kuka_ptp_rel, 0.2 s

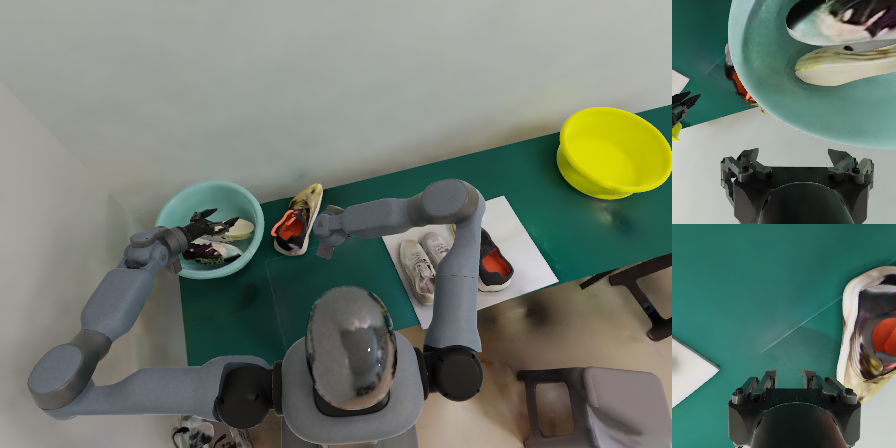R joints -131 -78 82 98 0 -25 -55, 530 -29 112, 44 -12 -89, 43 90 9, 34. L joints 98 8 -50 -97 86 -13 -26, 556 328 237, 66 -57 -49, 53 81 -23, 93. Camera -89 23 1331, 46 -3 -89, -9 -100 -2

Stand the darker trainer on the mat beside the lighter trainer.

R: PTP_REL {A1 -4.29, A2 -2.81, A3 6.25, A4 -1.63, A5 -7.25, A6 0.94, A7 -2.21}
R: GRIP(34.4)
